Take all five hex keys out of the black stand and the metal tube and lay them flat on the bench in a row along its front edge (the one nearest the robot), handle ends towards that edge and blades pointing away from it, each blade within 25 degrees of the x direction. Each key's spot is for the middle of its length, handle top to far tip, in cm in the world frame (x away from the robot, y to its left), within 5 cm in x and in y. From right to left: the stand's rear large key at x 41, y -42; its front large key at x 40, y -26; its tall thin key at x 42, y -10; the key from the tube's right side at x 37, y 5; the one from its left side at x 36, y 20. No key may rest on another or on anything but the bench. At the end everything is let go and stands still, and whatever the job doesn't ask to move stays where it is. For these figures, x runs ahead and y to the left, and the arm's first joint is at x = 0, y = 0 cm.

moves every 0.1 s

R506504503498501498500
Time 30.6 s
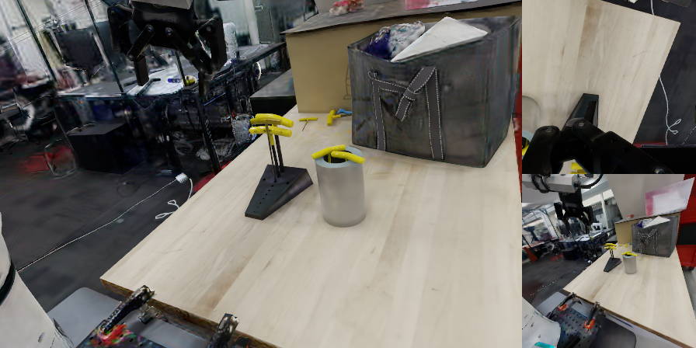C527 R460527376475594525408469523088e399454269

R513508506497501496500
R530518515492509496500
R545527522488517496500
R555532526484529497500
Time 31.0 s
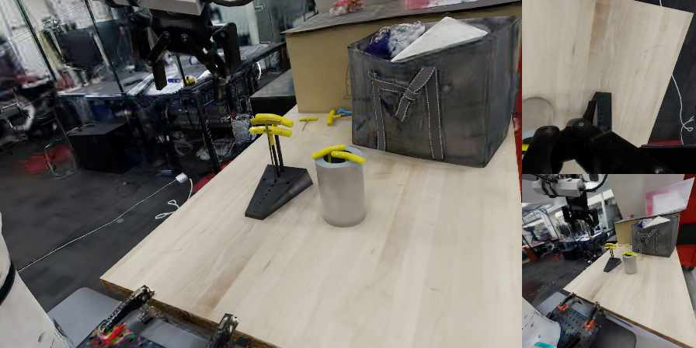C527 R466532380479595523410472534088e402450275

R561535528481538499500
R560534526481544500500
R558531525482547500500
R554528523484548500500
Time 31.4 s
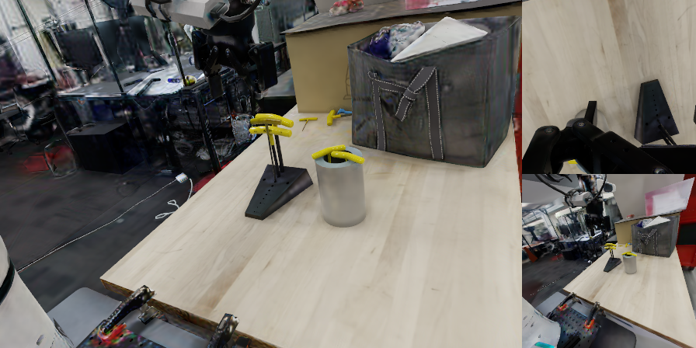C527 R481541387487598515434480572088e409442294

R550525522486549499500
R548524521488550499500
R547523520489551499500
R547523519491551500500
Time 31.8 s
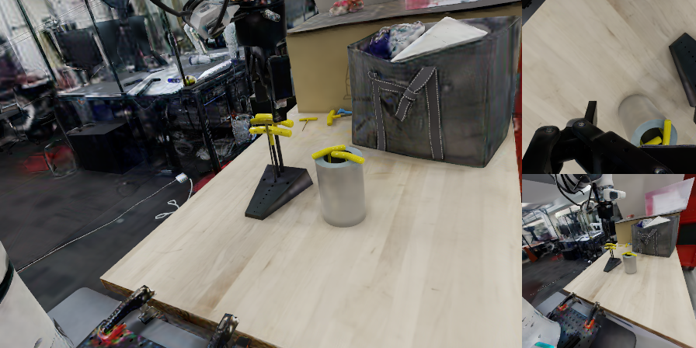C527 R492548393492599510472488595088e416441308

R547524519492551501500
R549525521494551502500
R549526522495551504500
R553529526497552506500
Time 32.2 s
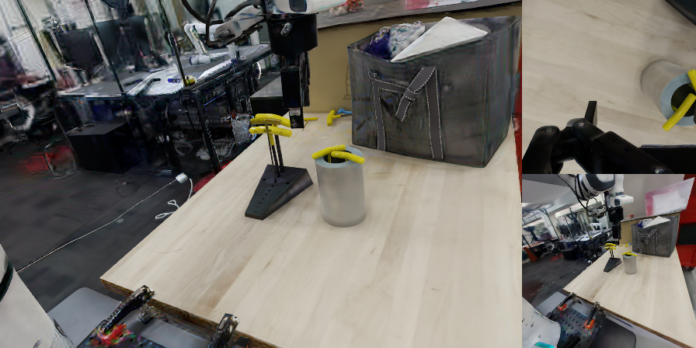C527 R506555399494600507529495596088e426443322

R555532530499552507500
R560535533499545507500
R563538534499539506500
R555532529499526504500
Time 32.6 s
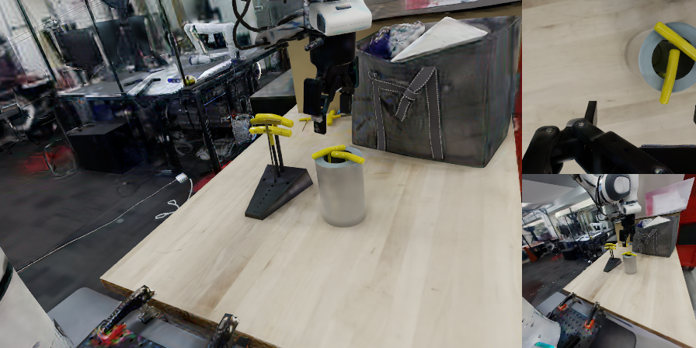C527 R519563406492599509564498577088e436447334

R544526524498516502500
R528516516499509501500
R516507510499505501500
R507500505500504501500
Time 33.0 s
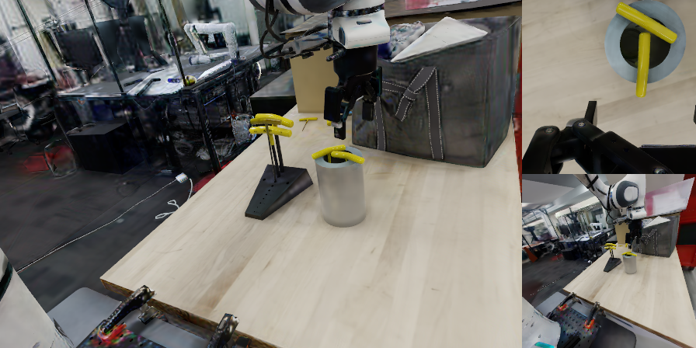C527 R529570411493599508573500568088e444454343

R503497502501503501500
R501497500
hold
hold
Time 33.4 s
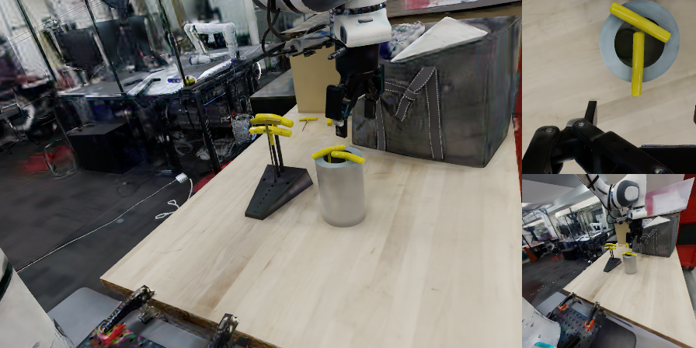C527 R530570412493599509574499567088e445454343

hold
hold
R498500499
hold
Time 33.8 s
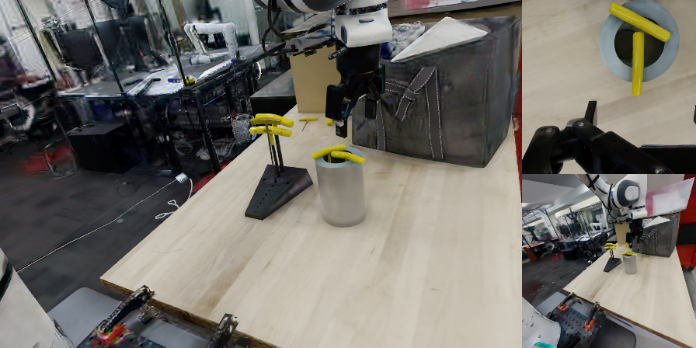C527 R530570412493599509575499566088e445454343

hold
hold
hold
R499507502500500501460
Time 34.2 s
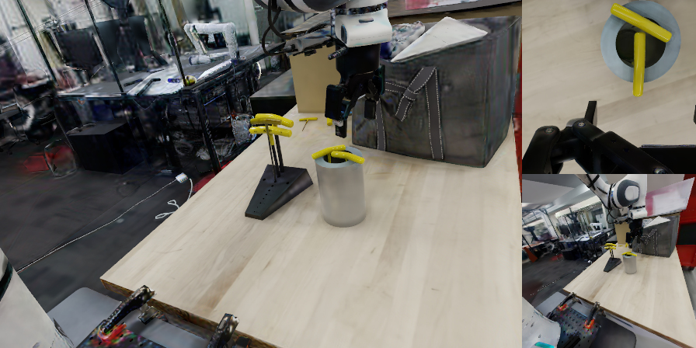C527 R530570411492599509575500566087e445455343

R499515504500500501460
R498529507500499501460
R498541510500499500460
R499543511500499499469
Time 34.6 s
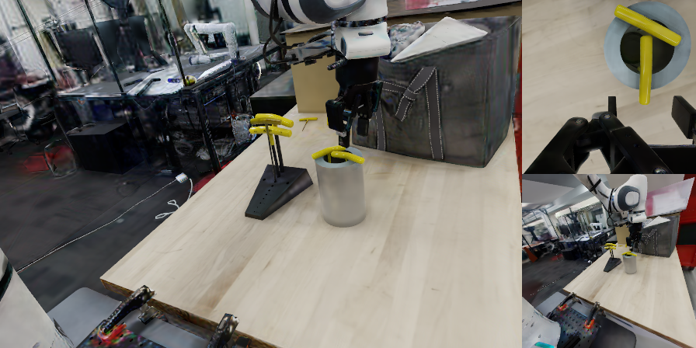C527 R528576412490599508576502565050e446456345

R501540511501498498478
R502530509501498498488
R503521508502498497500
R504513507502498497500
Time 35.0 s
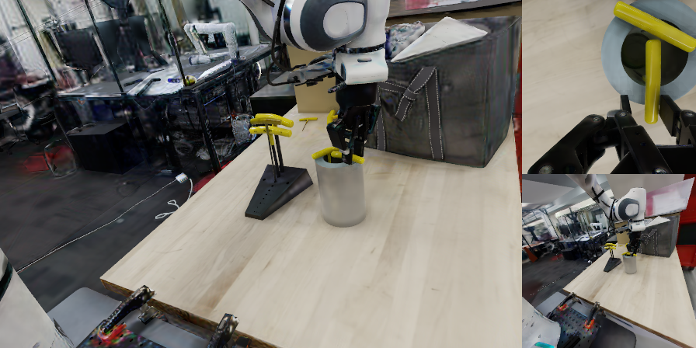C527 R528585413489599508576503565033e449460349

R504509507502498497500
R503507506502497497495
R503506506502497497495
R503505506502497497493
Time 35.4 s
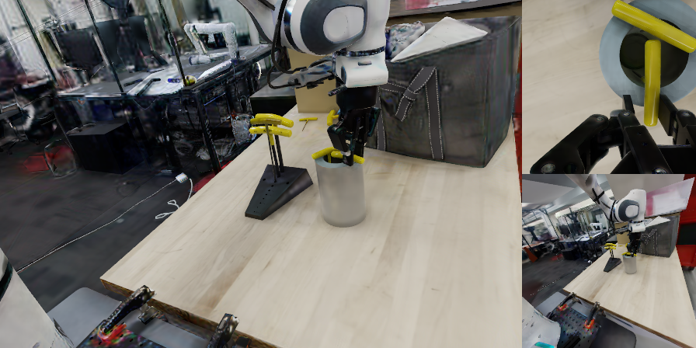C527 R528586413489599508576503565028e449460349

R503505506502498497500
R503504505502498497495
R502504504501498498500
R500503502501498499475
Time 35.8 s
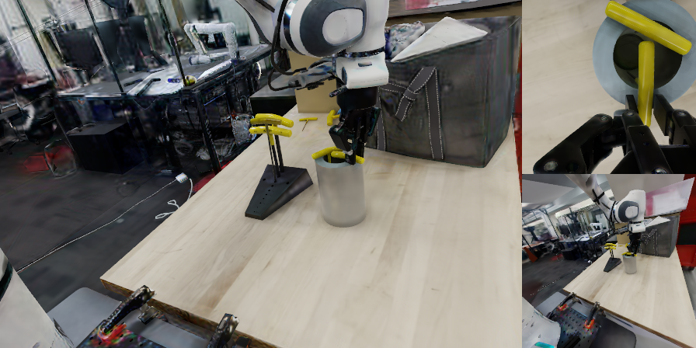C527 R529586415491599509575501566021e449460349

R499503500500499499477
R498503499500500500481
R497503498499500500488
R497503498499500500488
R497503498499500500488
R497503498
R497503498
R497503498
R497503498
R497503498
R497503498
R497503498
R497503498
R497503498
R497503498
R497503498
R497503498
R497503498
R497503498
R497503498
R497503498
R497503498
R497494498
R497485498
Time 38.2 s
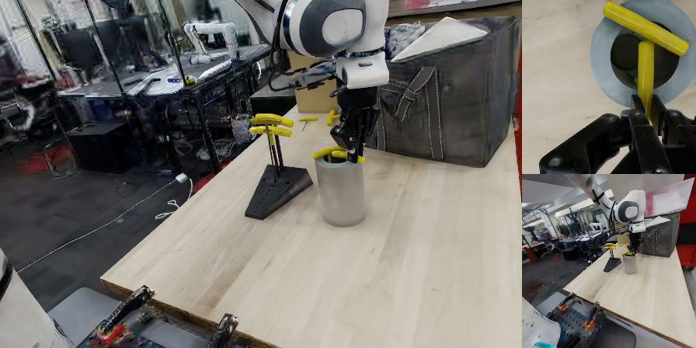C527 R529586415492599510575500566012e449460349

R497461498
R497436498
R498413496
R499398493
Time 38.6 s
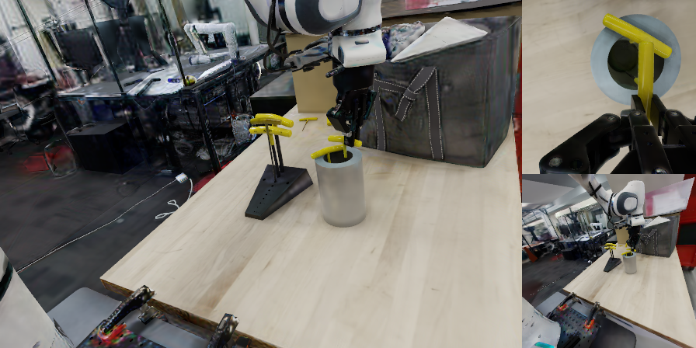C527 R529574417492599511574499568012e446457346

R492404491
R485417490497502501490
R466440491496500500490
R452458491495499499490
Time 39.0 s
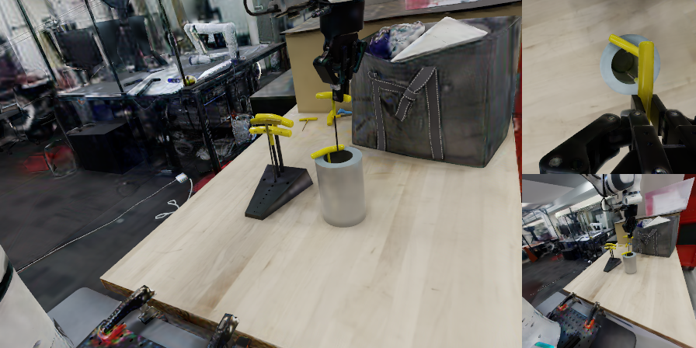C527 R524552418492599511573498569012e439450339

R434484491493494496490
R420502489492490494490
R413519489496486491490
R413530490501483488490
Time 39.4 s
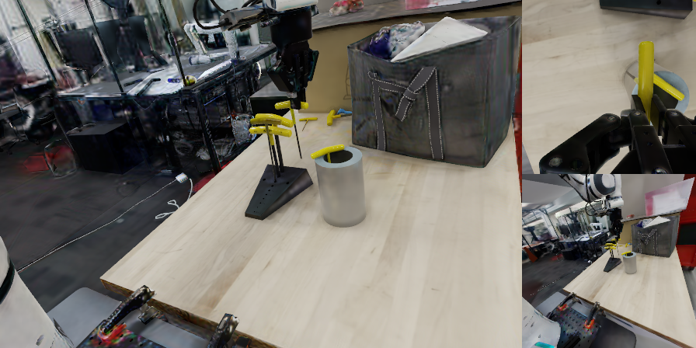C527 R502556420495600505563499578012e430446333

R414536489508481487490
R416539487512480488490
R419541484514481488490
R422542483514482488490
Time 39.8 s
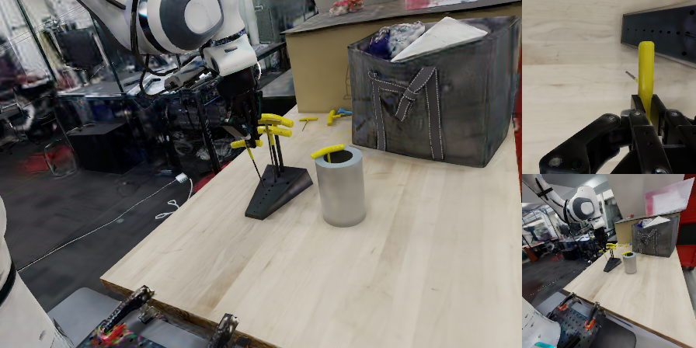C527 R476572420504599516546484588012e422443326

R431542482512488491490
R439541482509492493490
R456535481506496496490
R470532483504500497490
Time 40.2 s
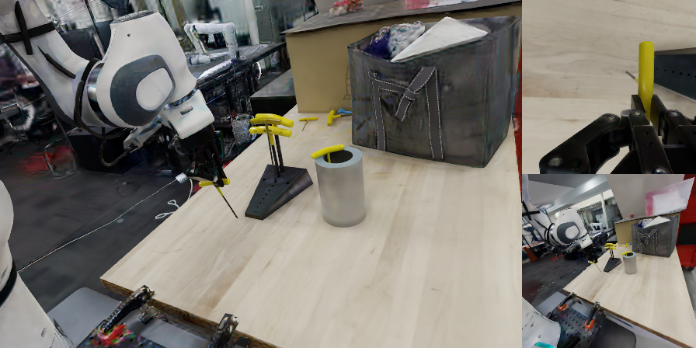C527 R458585414509597524535475590012e419442326

R482526483503501498490
R489523483
R492518482
R492515482
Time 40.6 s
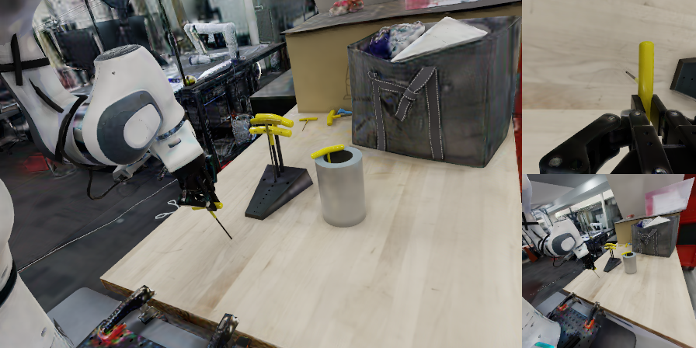C527 R452596406510596525534473590012e420444331

R492511481500502500490
R491509480
R491510477498502501490
R488516470495502503490
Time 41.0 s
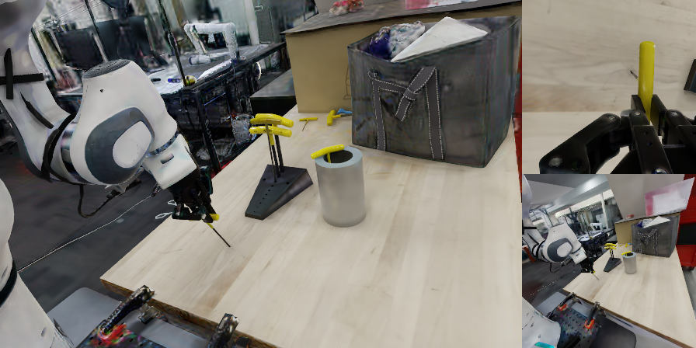C527 R450598401511596526534471590012e421444333

R486525466490502504490
R484533463487502506490
R485542463484501507490
R486550465482501508490
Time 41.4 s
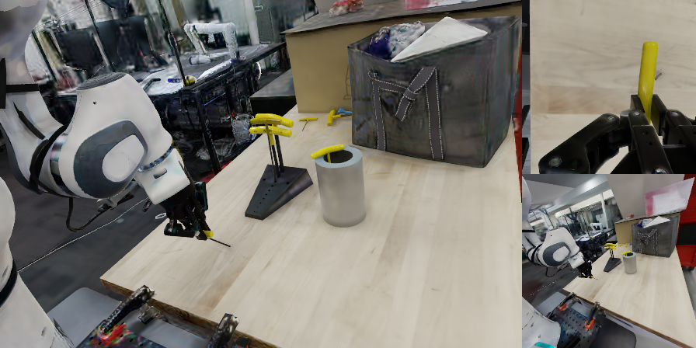C527 R447604392509598520535479591013e421445335

R491551474483501508490
R495548484485501507490
R500540496489501506490
R502534503492501505490
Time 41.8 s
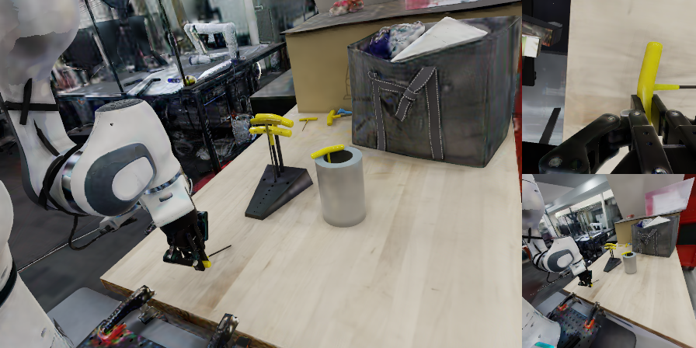C527 R444616385504600508536491593013e425450346

R503529506494501504490
R504526507495501503490
R504518508497500502490
R504512508
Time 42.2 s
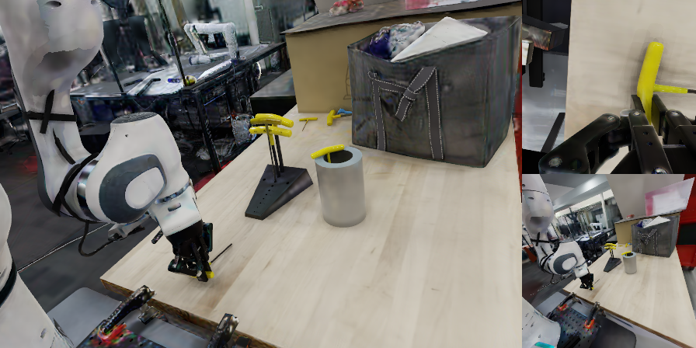C527 R444622385502600503537496593013e429454353

R505506509499500501521
R505503509500500501521
R504501508500500501520
R505500509500500501511
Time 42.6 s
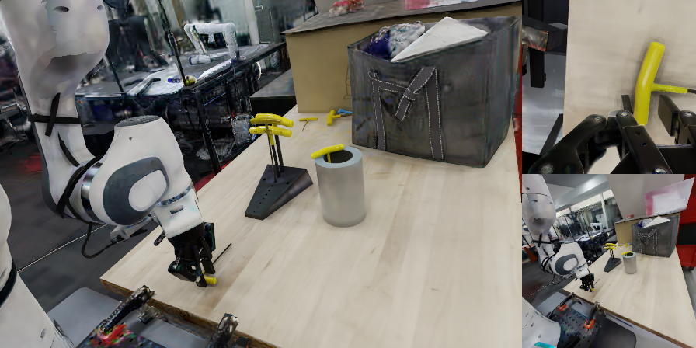C527 R444624385502600503537497593033e429456355

R504499508
R503499505
hold
hold
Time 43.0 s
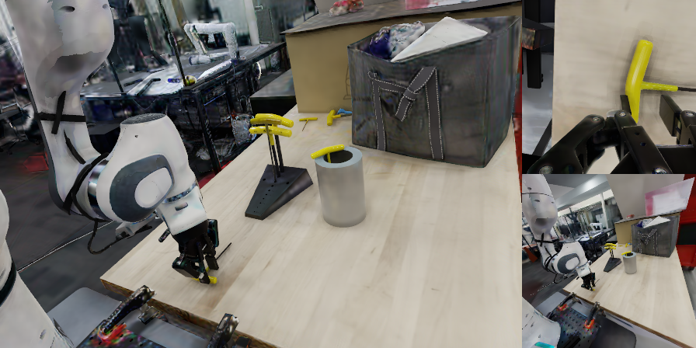C527 R445624387501600503537496593034e430456355

R498499499
R498499499
R499498499
hold
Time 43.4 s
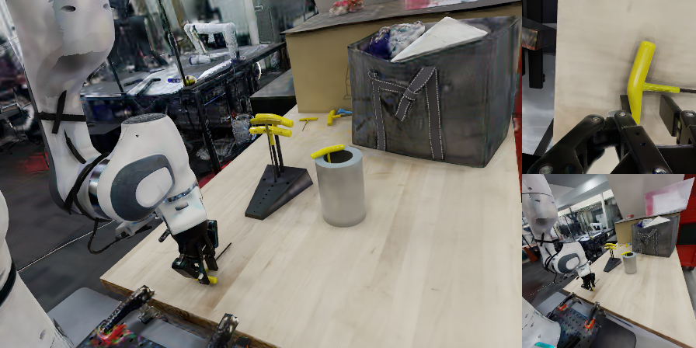C527 R445624387501600503537497593034e430456355

hold
R500498500
R500498500
hold
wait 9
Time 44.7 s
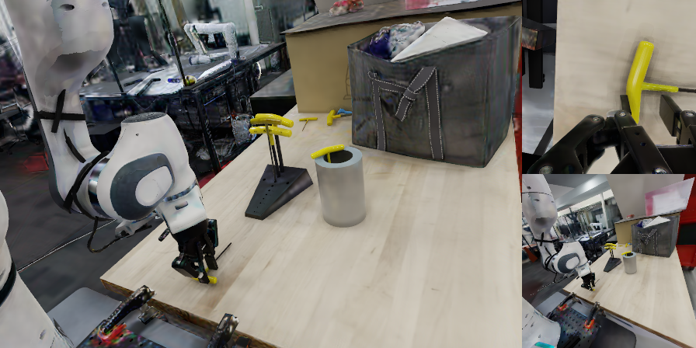C527 R445624387501600503537497593034e430455354

hold
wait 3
R500490500
R500481500
R506459507
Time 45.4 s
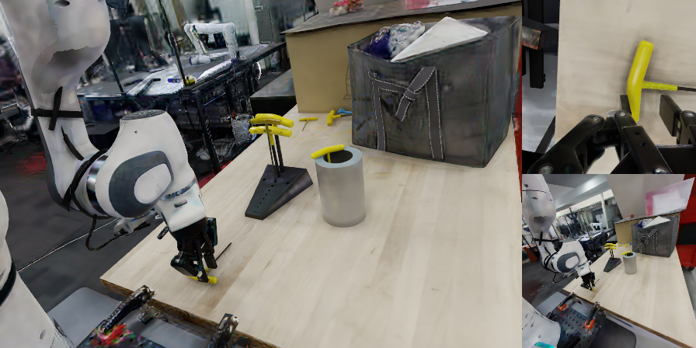C527 R445622387501600502537498593034e429453351

R512440514500500501500
R524425529500499502500
R533417541500498503500
R543418551500497503500
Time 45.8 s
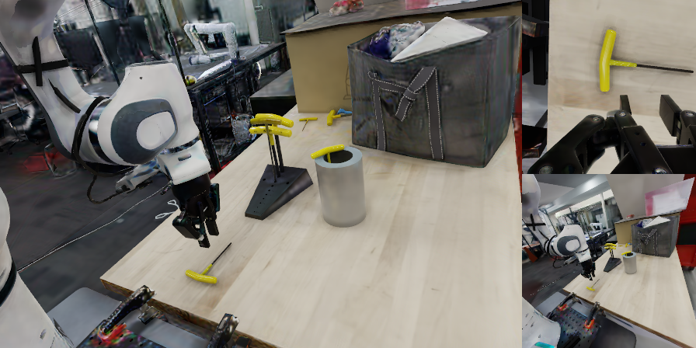C527 R451602395498600501537500593034e422445334

R549423557501496503500
R553432559501495502500
R555439561500495501500
R556445564500495503500
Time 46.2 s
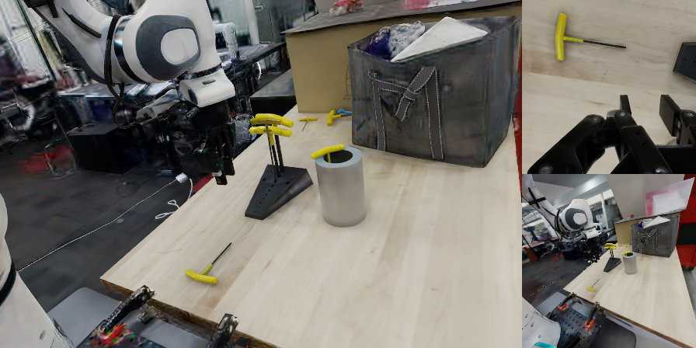C527 R464578411497600503534498594034e420442326

R556448567500494505500
R558454571500495509500
R559460576501495513500
R559472580501496514500
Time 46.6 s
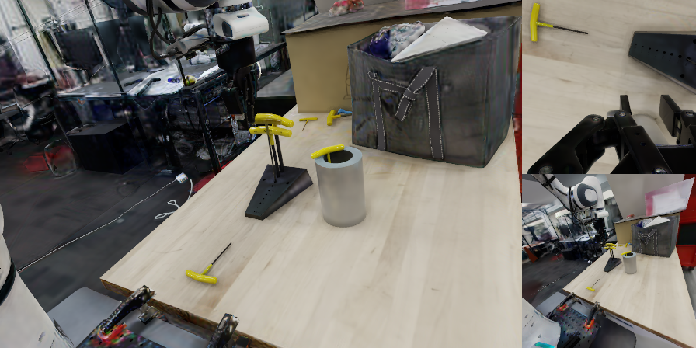C527 R479558427490599505531499595034e425444332

R559482584502497514500
R549499574501497511500
R538513563501497509500
R523521545501497507500
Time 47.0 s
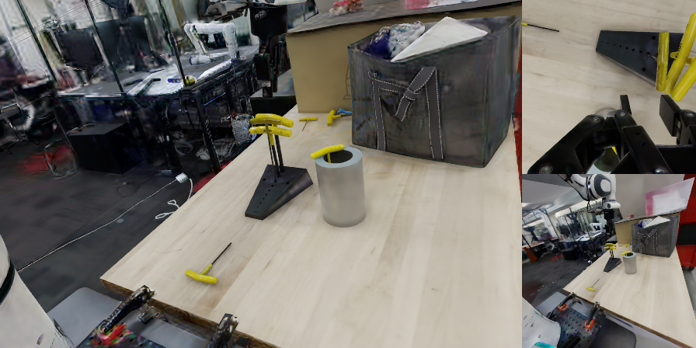C527 R492551441482598506530500595034e434451345

R512521532501498505500
R506517522501498504500
R502513516501499503500
R501512514501499503500
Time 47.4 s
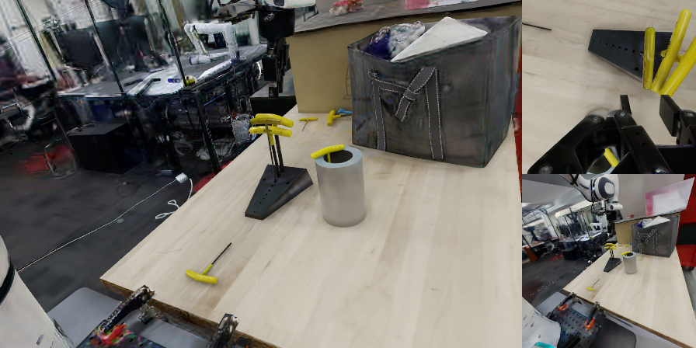C527 R495553446480598505529501596034e437455350

R501512513501499503500
R501513511
R502512508
R502507505
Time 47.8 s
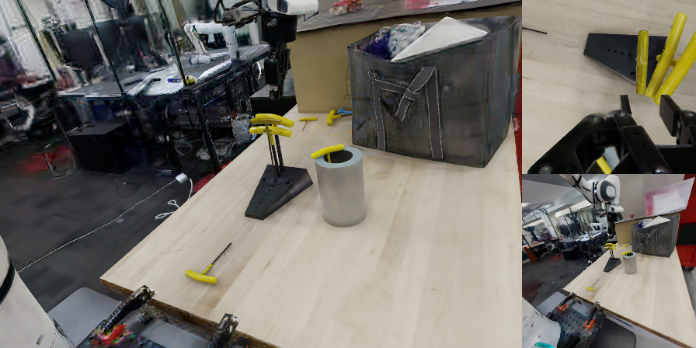C527 R495556449478597506528501596034e439457353

R501502502
R500498500
R499496498
R498496498
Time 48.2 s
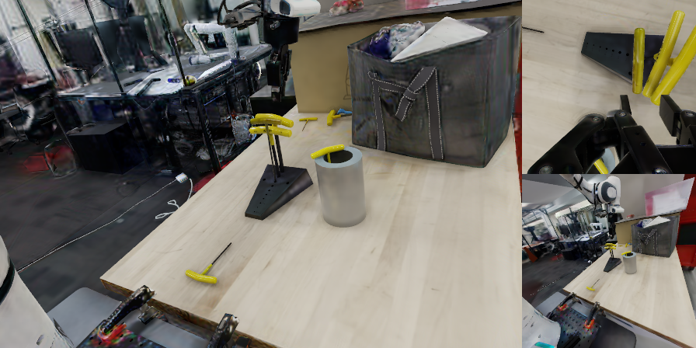C527 R495557450478597506528501596034e440458354

R498497497
R497498497
R497498497
R498499497
R498499497
R498500497
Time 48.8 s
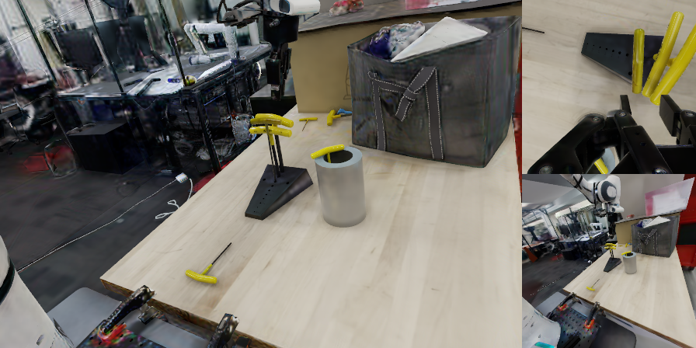C527 R495556450478597506528501596034e439458353

R498501497
R498501498
hold
hold
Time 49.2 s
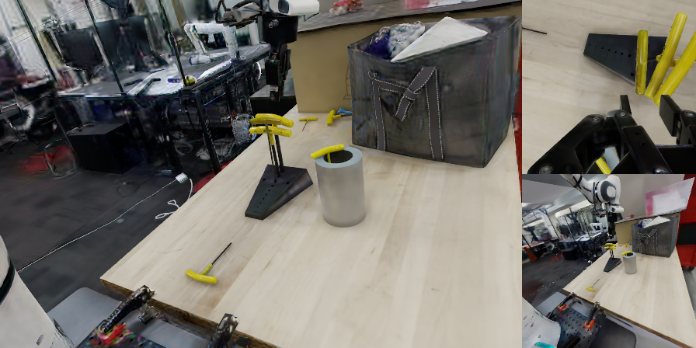C527 R495556449477597506528501596034e439458353

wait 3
R501501502
R501501502
R501501501
R501501501
R502501501
R499510504
R496520506
R491536508501501500500
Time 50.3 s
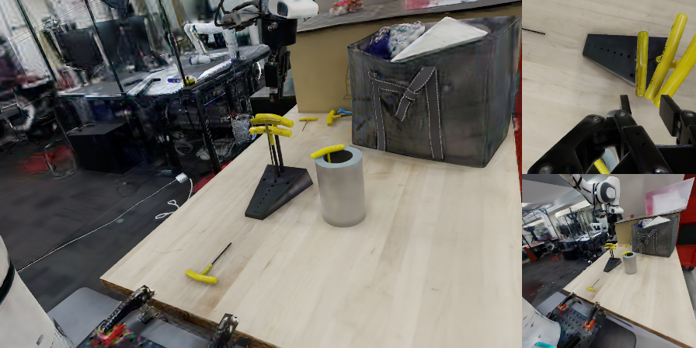C527 R494557449478597506528501596034e439458353

R488549510
R489547509
R492540507
R496524506
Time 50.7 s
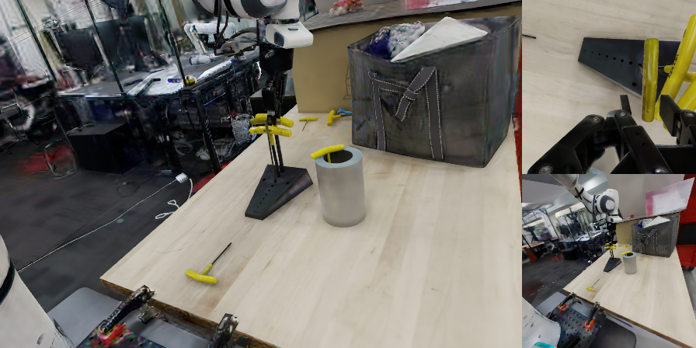C527 R490571451478597506529500596034e439460356

R500512505
R501504505500501501494
R501502505500501501494
R502502504500501501493
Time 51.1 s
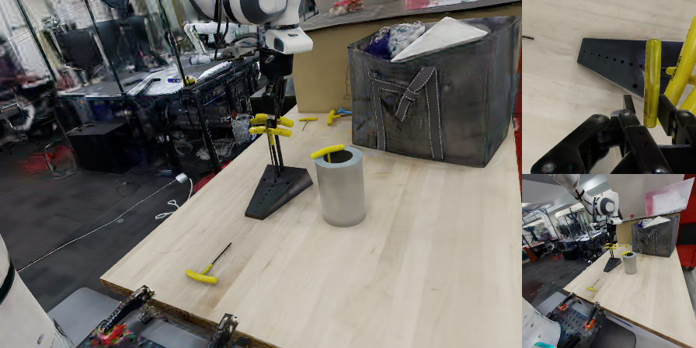C527 R490572451478597506529500596027e440460357

R502502504
R502501504500500500495
R503501503
R503501503500500500476
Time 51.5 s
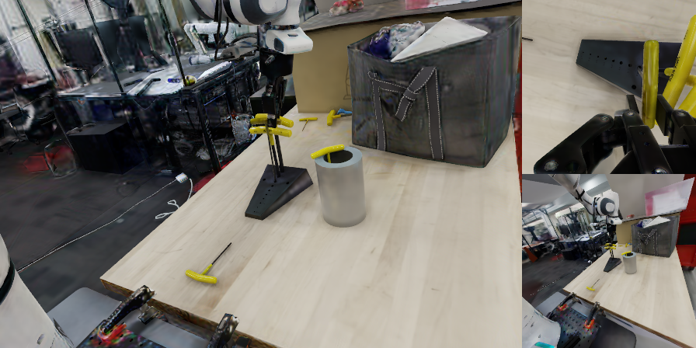C527 R490573452477597507530500596020e440461357

R502501502500500500478
R502501501500500500482
R501501500499499500488
R500501499499499500488
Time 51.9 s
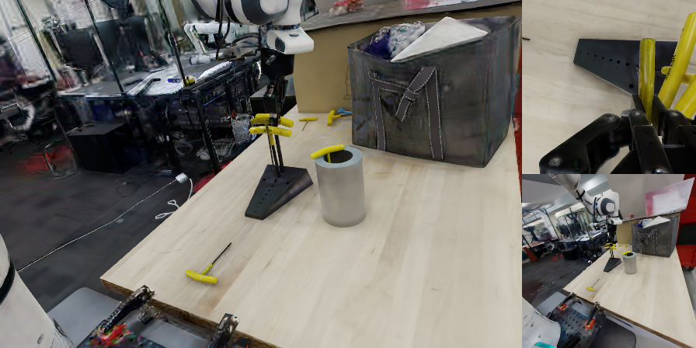C527 R491573452477597507530500595012e440461357

R500501499499499500488
R499501498
R499501498
R499501498
R499501497
R499501497
R499501497
R499501497
R499501497
R499501497
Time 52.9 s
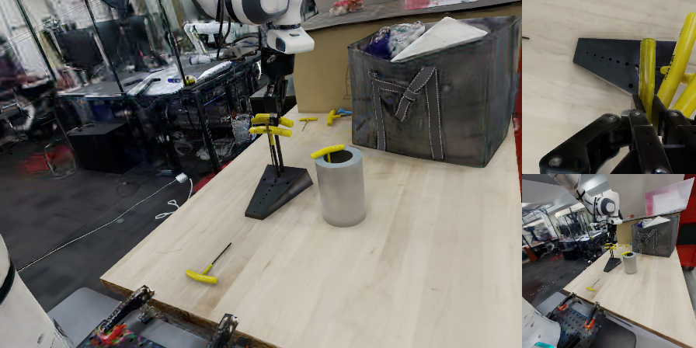C527 R491573453477597507529500596012e440461358

R499501497
R499500498
R499500498
R499500498
R499500498
R499500498
R499500498
R499501498
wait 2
R499492499
R499483499
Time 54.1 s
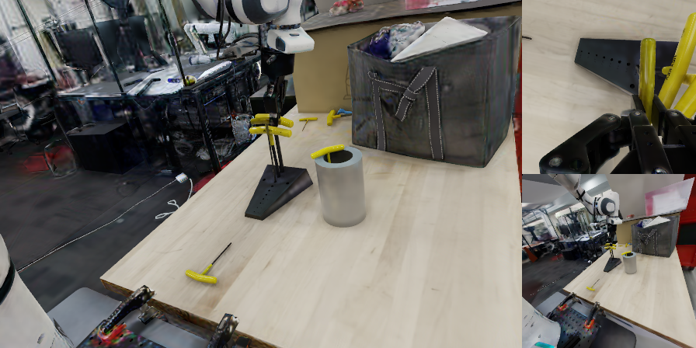C527 R490573452477597506529501596012e440461358

R500468499
R501453501
R502440497502502498490
R502433493502503497490
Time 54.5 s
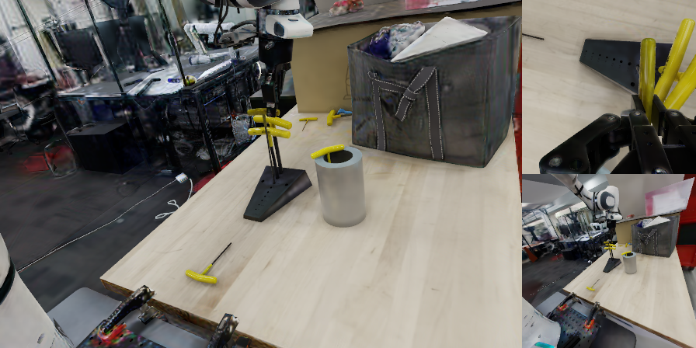C527 R490564450476597503527503596012e439459355

R507440473501504493490
R513449456501505488490
R515473435505507484490
R513491421509509482490
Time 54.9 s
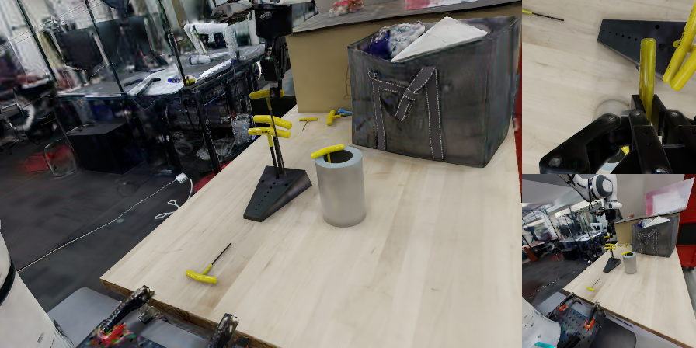C527 R496553437486599502530502596012e434451345

R506512417516510484490
R498525416520510487490
R490530429518507489490
R486530442515504490490
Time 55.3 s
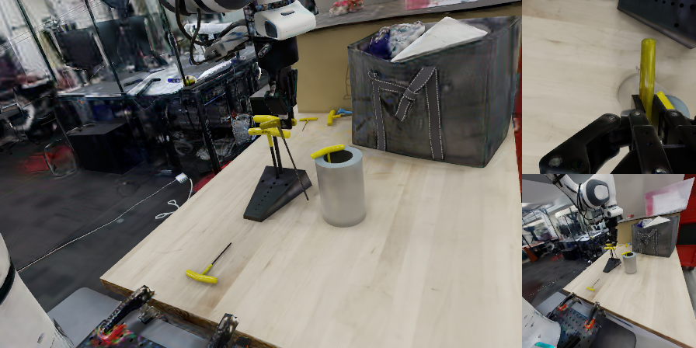C527 R498561416497599511536491593012e427444329

R483523461511502492490
R484517474509501492490
R487510481508501493490
R490506484507501493490
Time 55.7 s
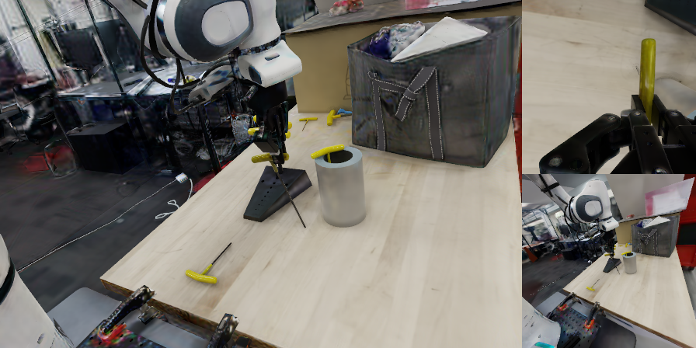C527 R492573402501599515536486592012e423442321

R491502483506501493490
R491501480505501493490
R489505475504501494490
R487507470503502495490
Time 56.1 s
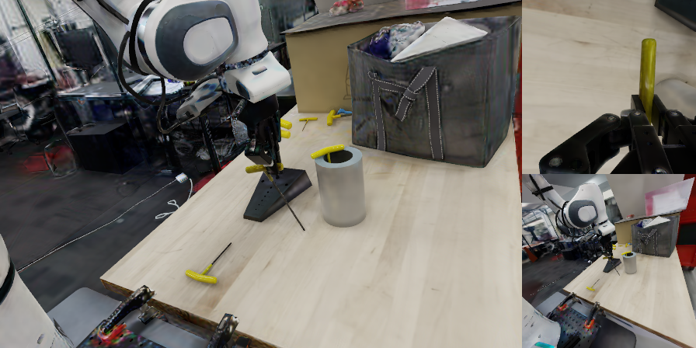C527 R488575397505598517534482592013e421441317

R486512465501503496490
R485515463500503496490
R485520461499503497490
R484524461499503497490
